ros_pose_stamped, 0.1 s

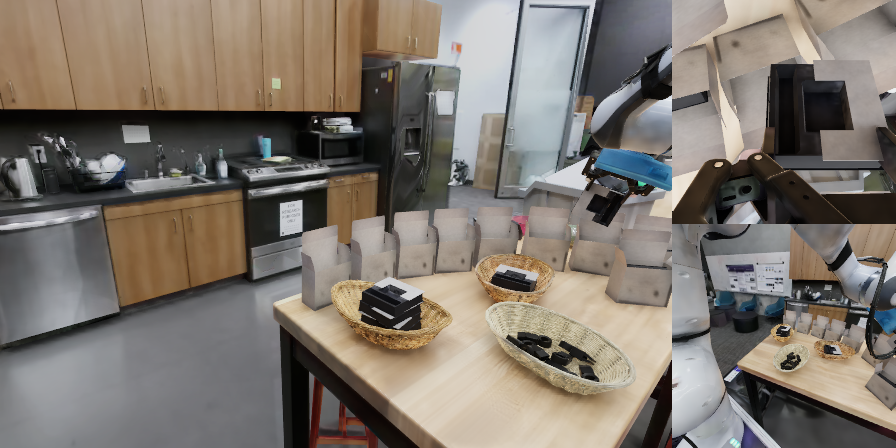R 533 -472 226, 44 -37 -81, 86 44 27, 72. Camera 77 516 423, 84 -45 -31, -47 -88 1
pose: {position: {x: 0.5335, y: -0.4722, z: 0.2264}, orientation: {x: 0.529, y: 0.792, z: -0.034, w: 0.303}}
gripper: {position: 0.0721}

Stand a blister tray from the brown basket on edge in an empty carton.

pose: {position: {x: 0.5396, y: -0.5115, z: 0.2112}, orientation: {x: 0.434, y: 0.841, z: -0.125, w: 0.298}}
gripper: {position: 0.0620}
